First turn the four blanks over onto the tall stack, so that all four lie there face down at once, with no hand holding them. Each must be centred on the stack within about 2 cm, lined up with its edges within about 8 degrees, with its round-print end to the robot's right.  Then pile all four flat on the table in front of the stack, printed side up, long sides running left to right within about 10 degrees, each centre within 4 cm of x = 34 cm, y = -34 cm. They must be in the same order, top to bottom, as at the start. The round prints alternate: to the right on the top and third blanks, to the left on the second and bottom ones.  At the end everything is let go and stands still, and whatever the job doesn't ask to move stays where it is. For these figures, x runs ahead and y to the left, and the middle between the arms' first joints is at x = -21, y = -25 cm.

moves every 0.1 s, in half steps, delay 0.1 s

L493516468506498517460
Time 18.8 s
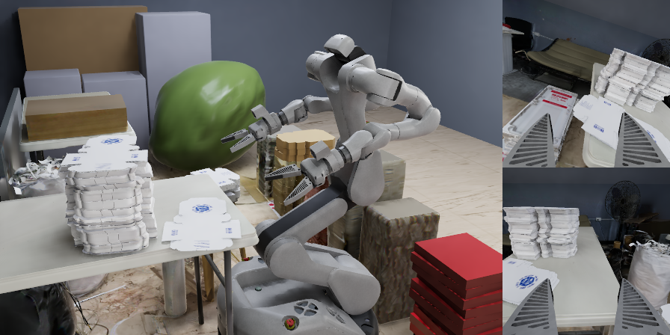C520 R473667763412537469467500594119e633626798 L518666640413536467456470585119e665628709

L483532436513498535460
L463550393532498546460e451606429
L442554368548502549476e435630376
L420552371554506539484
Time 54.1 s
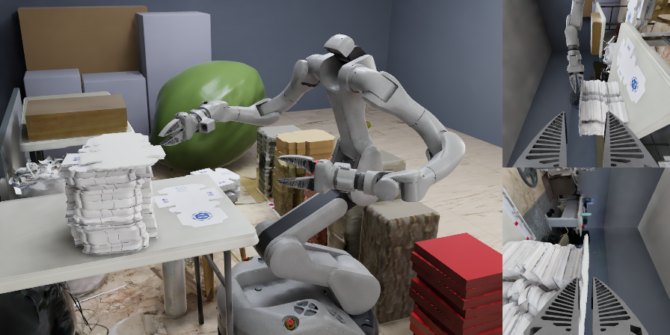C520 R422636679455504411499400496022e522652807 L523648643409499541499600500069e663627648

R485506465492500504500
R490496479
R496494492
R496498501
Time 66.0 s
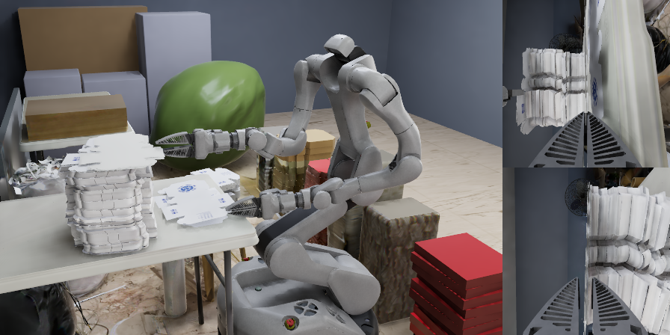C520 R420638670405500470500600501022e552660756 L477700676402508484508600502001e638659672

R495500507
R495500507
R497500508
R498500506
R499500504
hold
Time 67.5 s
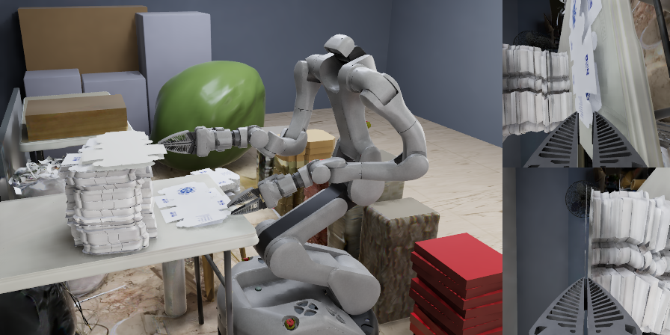C520 R423636672404500471499600500001e554661757 L483698675408538489538592504024e645654667

R510504502 L547456522502518507500
R504504499 L544446520500518511500
R503502499 L544446520500518513500
R503502497e491502507 L529472519502512507500
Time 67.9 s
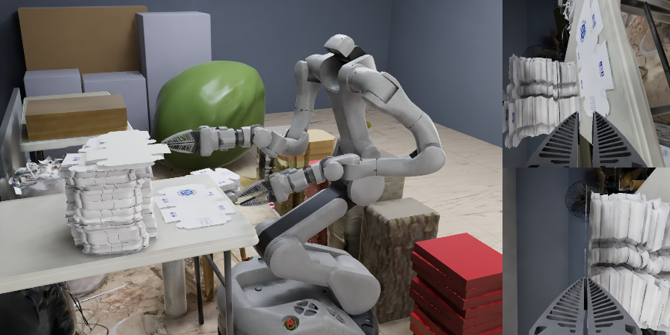C520 R424636673404500471500600500001e555662758 L491687676405530498531595499024e653645660

Re489502507 L515498518502506501500
L504504512
L503502510
L503502510
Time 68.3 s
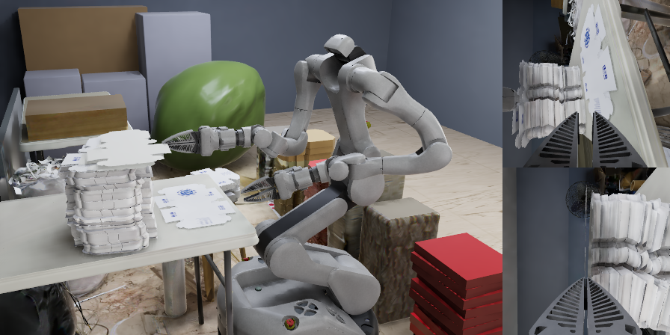C520 R424636673404500471500600501001e554662759 L493686677405530500530595499024e656642658

L503504510
L502502507
L502502505
hold
hold
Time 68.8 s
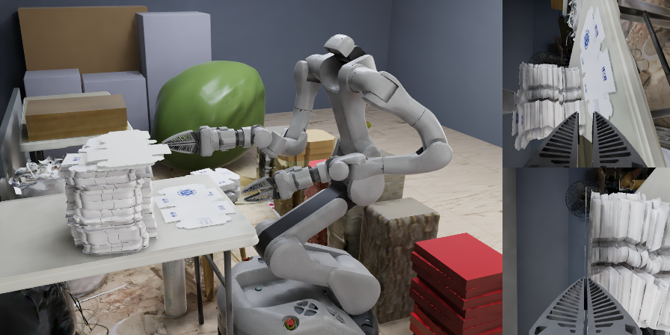C520 R424636673404500471500600501001e554662759 L493686678405530501530595499024e656641657

hold
hold
R511488504 L506478479507512494540
R525474507 L512454455510524489540
R548454532501488504499 L542426443502528505529
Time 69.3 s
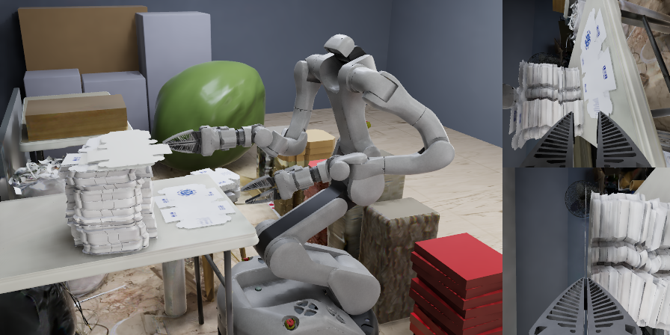C520 R427634673404500471500600501001e554663764 L494682672406533508533594502060e659634652

R564452553502476505499 L573418441498528523510
R556464586509464512499 L593432438501526526505
R543474573508466514499e498514674 L561474467502516511500
R540476583511464517499e499482702 L559470462502514511500
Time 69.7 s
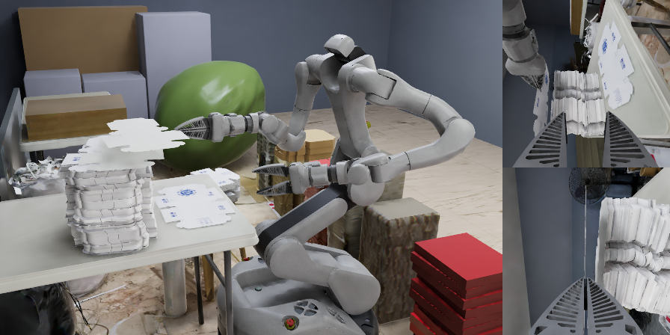C520 R436625687412495453494600501001e554665789 L506666660404518523518598498069e665614641

R544482559510466514499 L537468469500510511500
R564478575514476524499 L552460451504514512500
R575482591517484530499 L567428433505520521500
R586510602526498535499 L563438432505520517500
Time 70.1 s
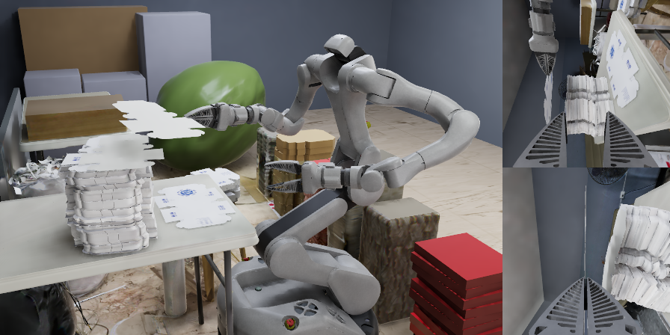C520 R444617704422485439477597505001e558657820 L517653649406504534504600498069e665607639

R593538596531510537499e611422609 L548458451505516510500
R586558604538520542499e621428576 L523480477501510504500
R582570607541524545499 L507498492
R570582600547524545499
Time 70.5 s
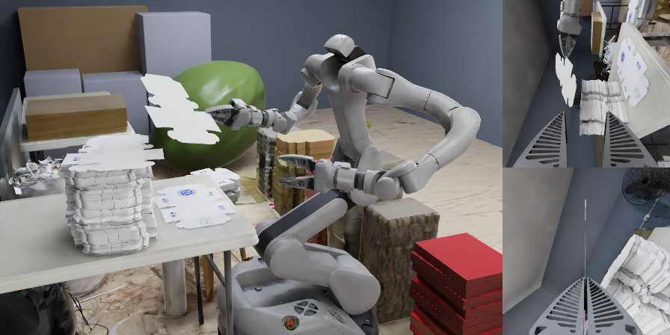C520 R461623724422474443449580532001e575644839 L523648643409499541500600501069e663603635

R560584592552526545499
R545576568555526541499
R532570552555528537499
R519558530557526531499e570504466
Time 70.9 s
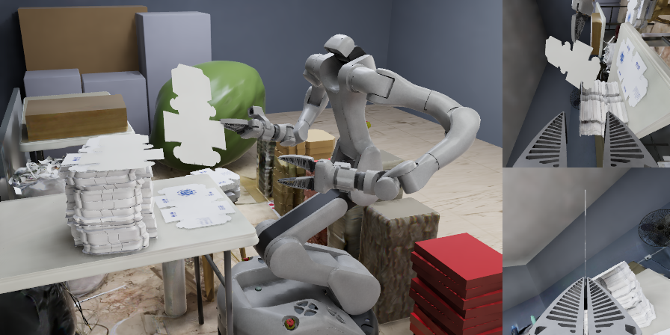C520 R472637738422470446438536569001e591637841 L523648643409500541500600500069e663603635

R513554517559526526499e567500467
R511556504564524517499
R510554497567522514499
R512552491571518511499
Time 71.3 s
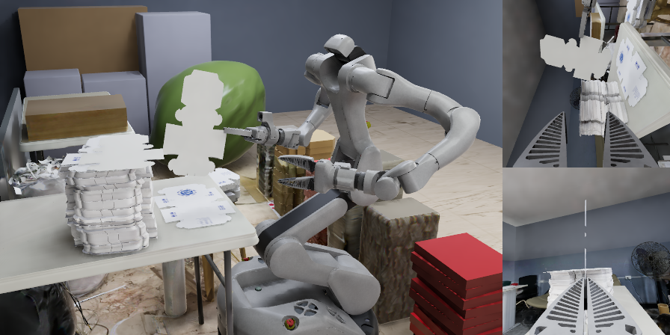C520 R474645738418479447447497584001e600636838 L523648643409500541500600500069e663603635

R512554491571516509499
R512556490572512512499
R510558489572508512499
R507564488571506515499e514500492
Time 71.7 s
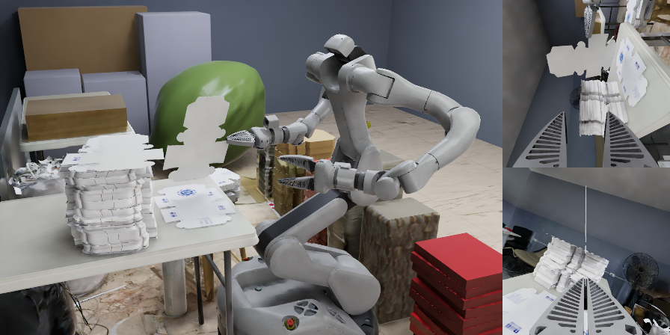C520 R476655735414498448456451575001e605632838 L523648643409500541500600500069e663603635

R507568486567506520499e504516484
R494576483566508528499
R483580477568506535499
R466588471569508538499
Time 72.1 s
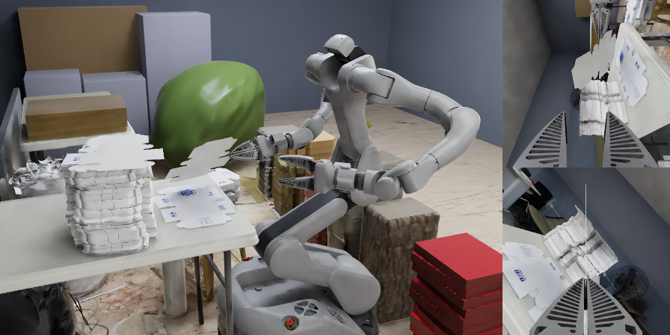C520 R478673728412506452474411538001e603639832 L523648643409500541500600500069e663603635

R455594465568510540499
R452586474554512533499
R457578484540512523499
R470566493527510512499
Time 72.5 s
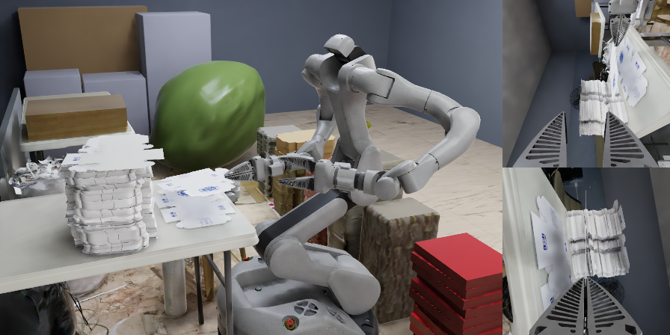C520 R473689723409504458493400506001e598650821 L523648643409500541500600500069e663603635

R477560500519508505499
R486544503510506502499
R490530503506504500499
R495512502
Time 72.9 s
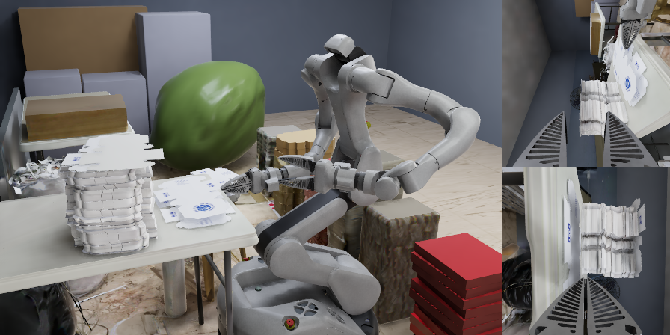C520 R471699722408506462494400498001e596655815 L523648643409500541500600500069e663603635

R497502503
R499498504
R499498504
hold
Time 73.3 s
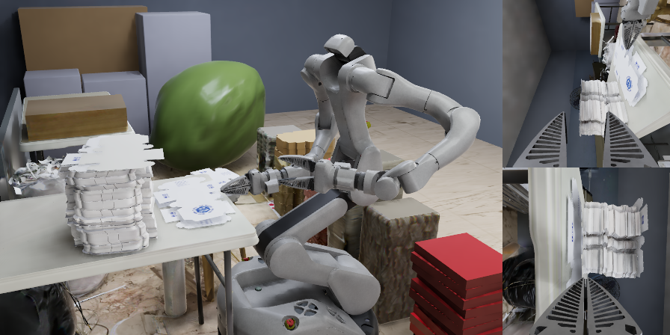C520 R470699722408506462494400497001e596655814 L523648643409500541500600500069e663603635

hold
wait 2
R500500500506500483523
R500500500512500466523
R511490506516498463517
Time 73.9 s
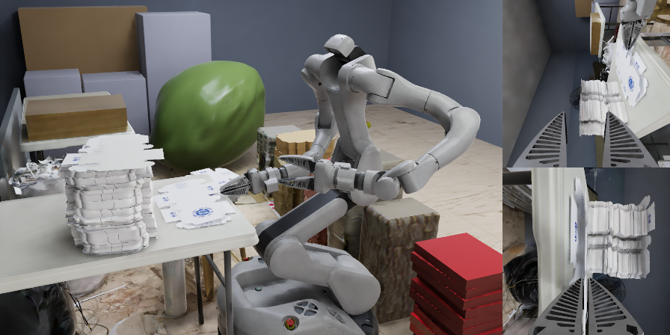C520 R470700722409519463482402492020e595654817 L523648643409500541500600500069e663603635

R522492510515496465500
R539492516511486474500
R550490520508476484500
R541468511505474491500
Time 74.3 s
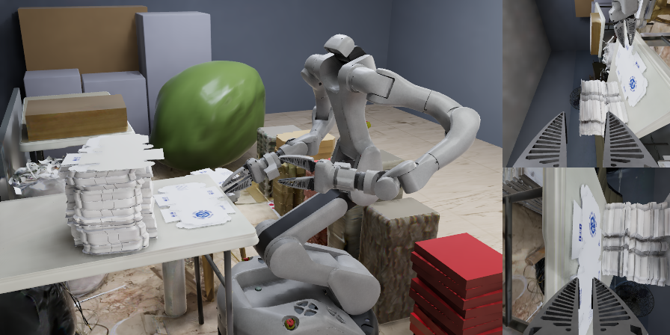C520 R475698726417539459466408482022e592649828 L523648643409500541500600500069e663603635

R526442499502478494500
R507406488501480498500
R496384482500478500500
R461380467496480505500
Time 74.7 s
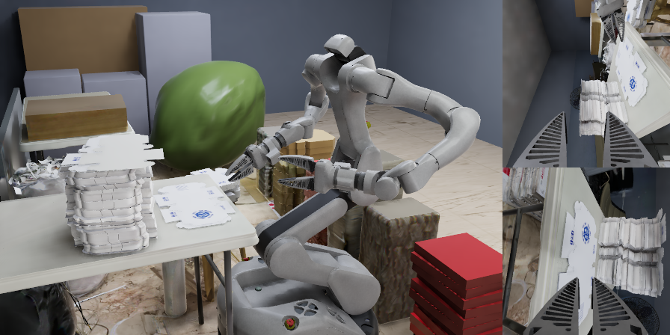C520 R474679725425540448467408477022e581641840 L523648643409500541500600500069e663603635

R434390453492482510500
R398392441489484517500
R379396435487484519500
R374406437486482520500
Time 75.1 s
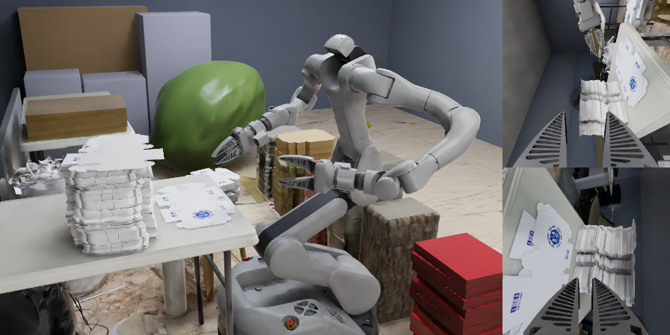C520 R458663716428532439475405480022e566643840 L523648643409500541500600500069e663603635

R377406440484482522500e407534457
R396418417482476519500e402536443
R409418392482472519500
R423422367480474518500
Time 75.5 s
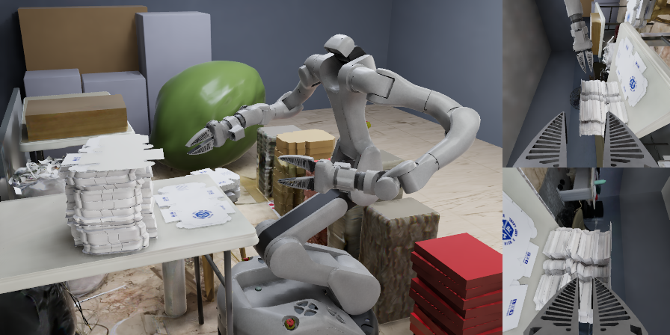C520 R438650700436517425489401488022e547650829 L523648643409500541500600500069e663603635

R428420354480476518500
R438434373484482515500
R445444399487490512500
R460468424491496507500
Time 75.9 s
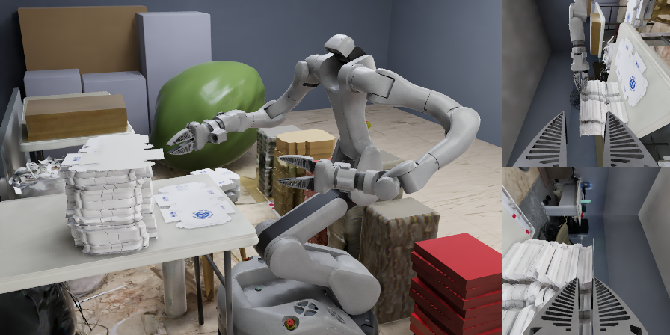C520 R425641674445503417499400498022e529655810 L523648643409500541500600500069e663603635

R468478442494498504500
R479486465
R489488479
R497492490
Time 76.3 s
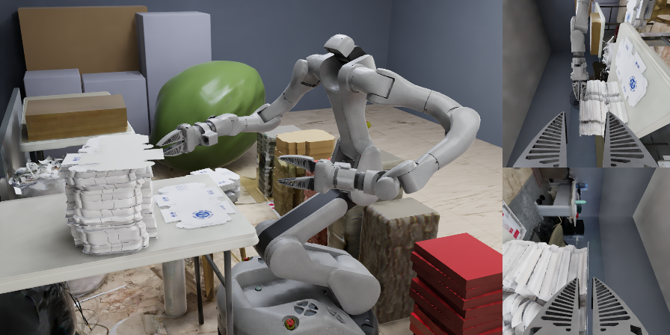C520 R421639668445501417500400499022e525655803 L523648643409500541500600500069e663603635

R502494494
R503496497
R503496497
R503496497
hold
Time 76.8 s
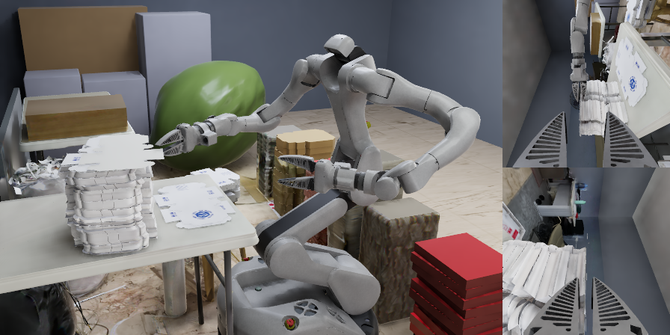C520 R421639667445501416500400499022e524655802 L523648643409500541500600500069e663603635

hold
hold
hold
R500500500500500500477
R500500500500500500477
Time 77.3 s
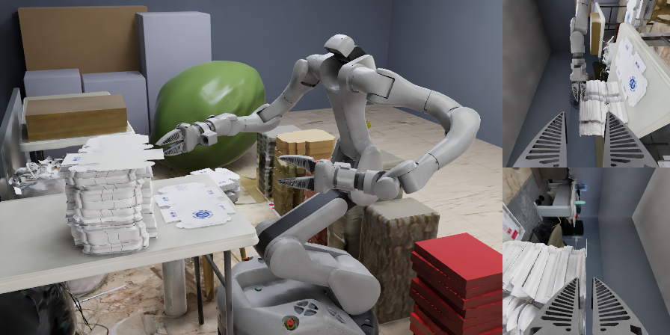C520 R422638667445500416500400499006e524655802 L523648643409500541500600500069e663603635

R500500500500500500494
hold
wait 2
R502496505
R507492511
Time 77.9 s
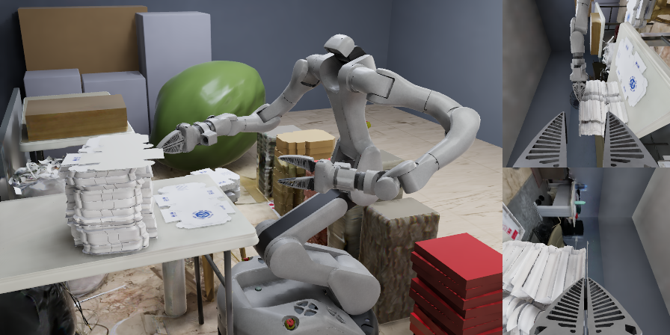C520 R422638667445500416500400500001e524655803 L523648643409500541500600500069e663603635

R513492524
R518496532
R517490534
R516482531
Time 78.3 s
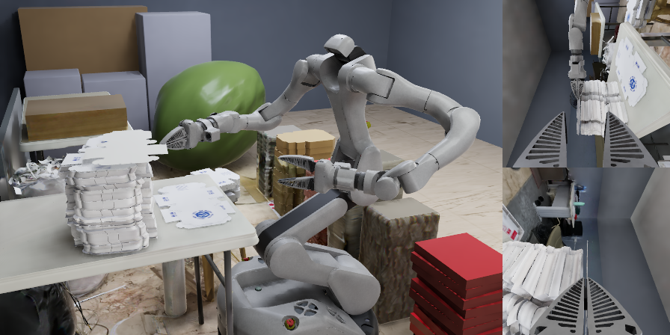C520 R425635671446500416501400500001e527655808 L523648643409500541500600500069e663603635

R531464556
R545452580496502499499
R567450608494502493499
R581452621493500489499
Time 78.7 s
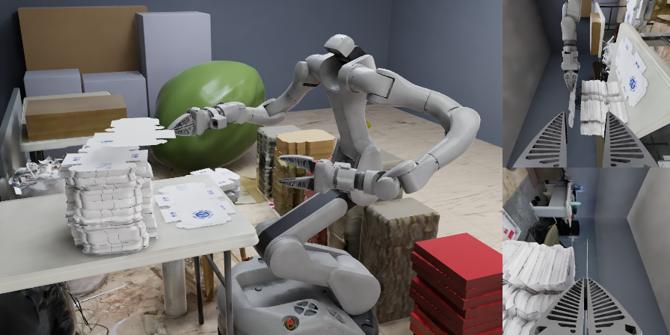C520 R432622687445496417500400504001e534651820 L523648643409500541500600500069e663603635

R589468611492500486499
R592484593491500484499
R586498574487500476499
R580502561483498470499
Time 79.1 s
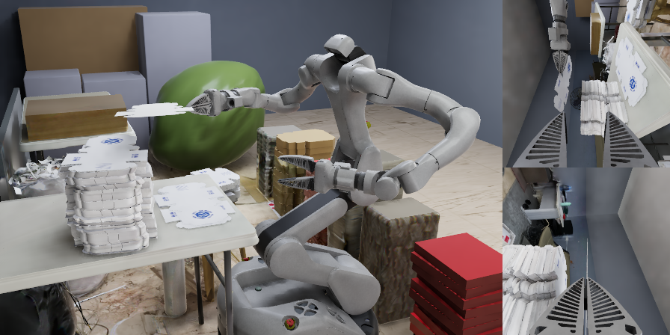C520 R447611708443494418492401513001e552646835 L523648643409500541500600500069e663603635

R572504558476498461499
R568502559470500453499
R562504559465500445499
R555508559463498439499
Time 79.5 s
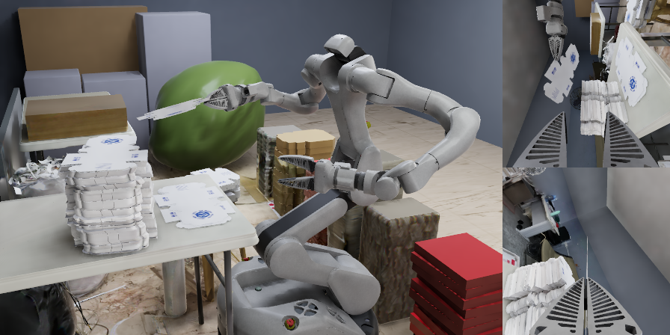C520 R461609719443494418463412532001e573647836 L523648643409500541500600500069e663603635

R548516556460498434499
R543520552460498430499
R537526543460500430499
R534530536460500430499
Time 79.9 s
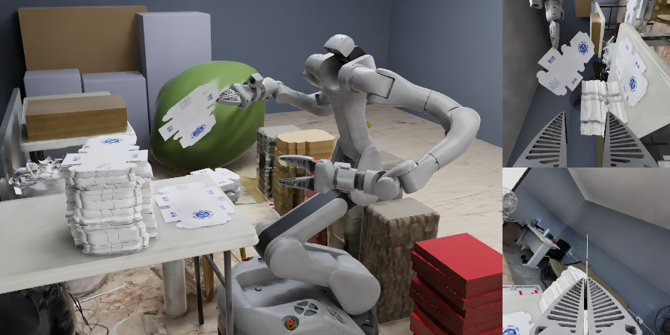C520 R470611729443497418430451551001e590647830 L523648643409500541500600500069e663603635

R531532526461498432499
R527536519462496435499
R522538515463494433499
R520540514463492433499e507492505
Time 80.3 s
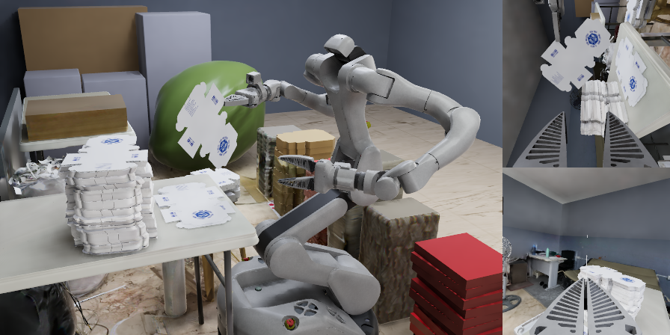C520 R476616733445499417417504555001e598647826 L523648643409500541500600500069e663603635

R514544514463490433499e495492515
R514548514463488431499
R514550514465486432499
R517548513467484433499
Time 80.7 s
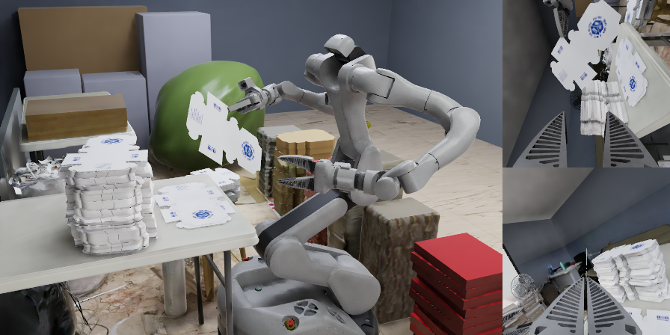C520 R479624735452500412428557540001e597646829 L523648643409500541500600500069e663603635

R515550512471482434499
R517550513474482437499
R519548511477480440499
R523550508480478444499
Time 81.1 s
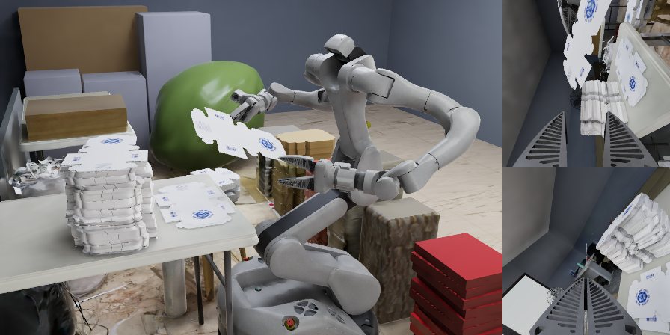C520 R481631738462499407457589517001e588642837 L523648643409500541500600500069e663603635

R531558496486462444499
R541562487489448443499
R539546476496446454499 L493496514500514500500
R533532467500448466499 L488490527500530500500
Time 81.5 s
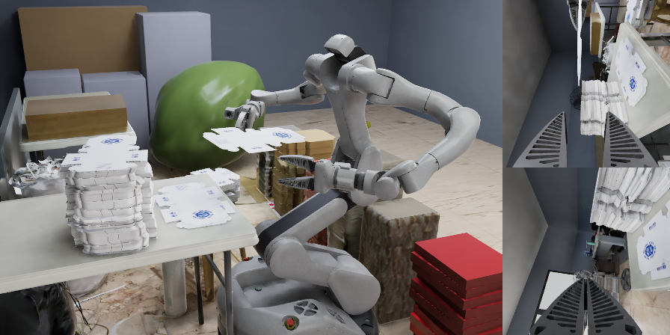C520 R488643736491500400493600501001e569636846 L522648644410500543500600500069e659603631

R522510457501462485499 L476486549500548500500
R506492453502476501499e404454507 L467482560500558500500
R504484455499486504499e440464506 L461482560497546501500
R499494463501494503499 L457482554496530501500
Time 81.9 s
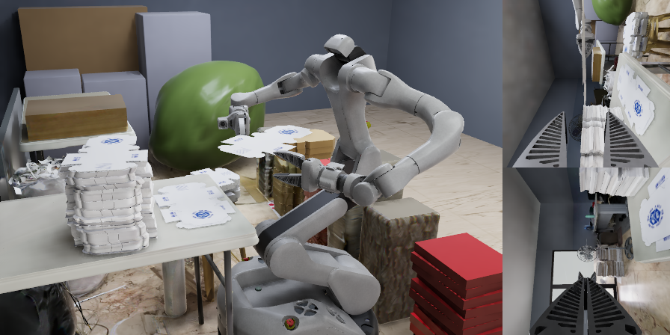C520 R492646727510500401500600500001e549630848 L518645654429499570500600501069e641600618

R497490480 L457492553497514501500
R501492492 L453492547
R503496497 L463498538e488514498
R503496499 L471498528e496522501
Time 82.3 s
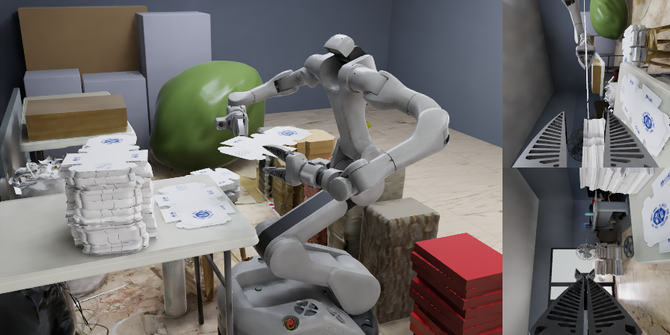C520 R491645725511501401500600501001e546628848 L510645664433500574501600500069e631598613

R503496499 L481490510
R503496499 L490492503
hold
hold
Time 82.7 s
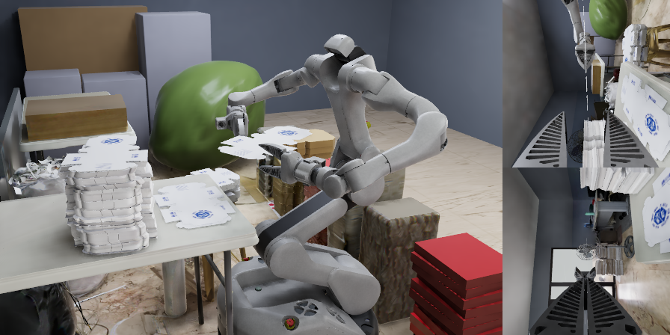C520 R491645725511500401500600500001e546628848 L508644666433500575499600500069e630600613

hold
L499504497503500499460
L501510496505502498460
L499504496503502497460
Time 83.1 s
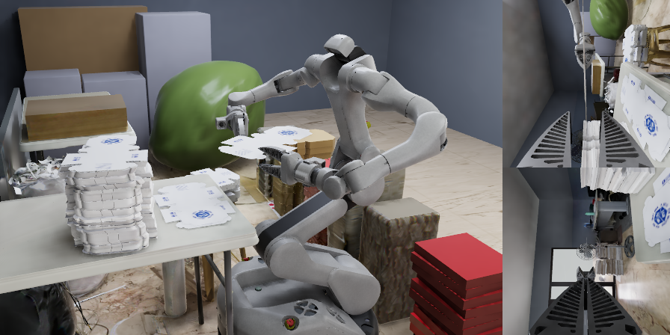C520 R491644725511500401500600500001e546628848 L508645665433498574500600502025e630601613

L501500498500502500475e502510501
L502498501500500500483e508514503
hold
hold
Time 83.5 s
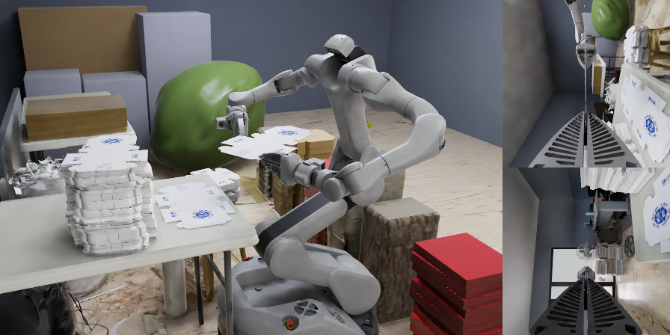C520 R492644725511500401500600500001e546628848 L508645665434499575501600502002e629601613

hold
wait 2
R500500500500500500540 L503502497
R500500500500500500540 L507502494
R497500531500512500537 L507500492
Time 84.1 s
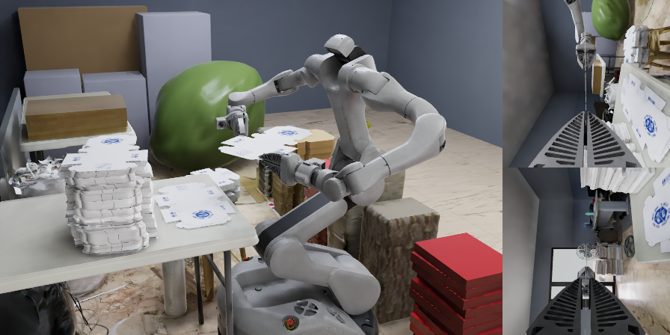C520 R492644725511500401500600500035e549628849 L508645665433499575501600502001e629602613

R495500560500524500515 L508500495
R492518580502532494507 L503522499500498500499e514528507
R479518586500534494500 L499542504499494497499e517538511
R459504596499538496500 L482588515495478496499
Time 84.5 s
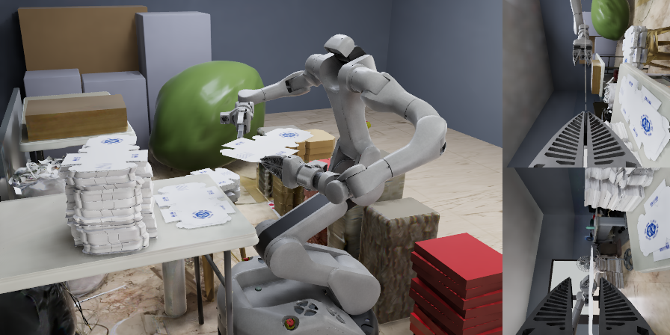C520 R487642738492500400499600500049e564629851 L509650664432500574502600502001e633607615

R443496603501542498500e598484506 L468630524493466495499
R464500563501528498500e559482507 L452616532495454496499
R492508523499510496500 L430574528496446499499
L415550529498440499499
